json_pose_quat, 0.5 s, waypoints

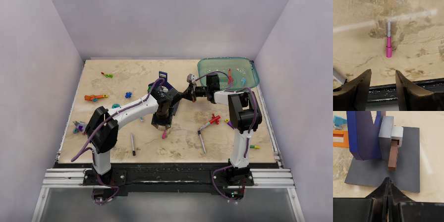R 432 -72 72, 17 95 -26, 98 -18 -3, 0. L 233 33 92, 15 -3 -99, -18 -98 0, 40. Camera -155 12 954, 48 0 -87, 0 -100 0
{"right": {"position": [0.432, -0.072, 0.072], "rotation": [0.398, -0.616, -0.500, -0.461], "gripper": 0.000}, "left": {"position": [0.233, 0.033, 0.092], "rotation": [0.008, 0.993, -0.088, 0.076], "gripper": 0.040}}

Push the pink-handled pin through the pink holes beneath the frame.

{"right": {"position": [0.431, -0.072, 0.072], "rotation": [0.399, -0.615, -0.500, -0.461]}, "left": {"position": [0.237, 0.022, 0.071], "rotation": [0.008, 0.991, -0.100, 0.091], "gripper": 0.041}}
